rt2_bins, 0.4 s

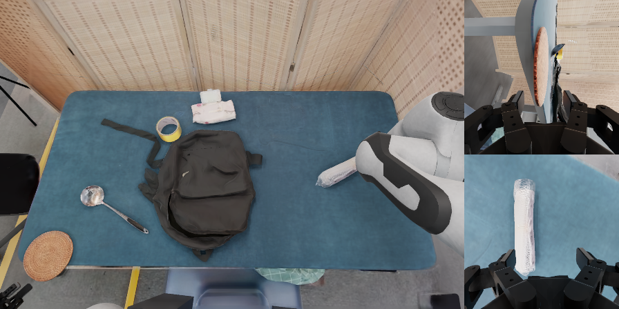R 532 -389 199, 7 -12 -99, -84 -55 1, 79. L 85 658 21, 83 -54 -16, 14 -7 99, 51. Camera 216 2 888, 41 5 -91, 10 -99 -1

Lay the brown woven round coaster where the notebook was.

0 128 128 128 128 128 128 18 151 114 126 125 124 128 102
